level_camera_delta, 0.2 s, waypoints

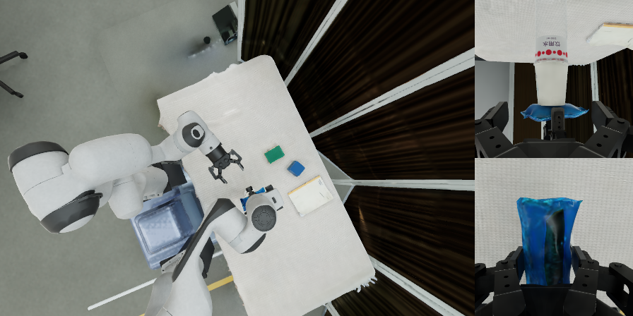R 70 896 -136, 0 100 0, 45 0 -89, 46. L -18 918 -34, 58 34 -74, 78 0 62, 85. Camera 1147, 0 100 5, 100 0 0

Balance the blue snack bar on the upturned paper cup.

R499502498500500500495 L500500500500500500501
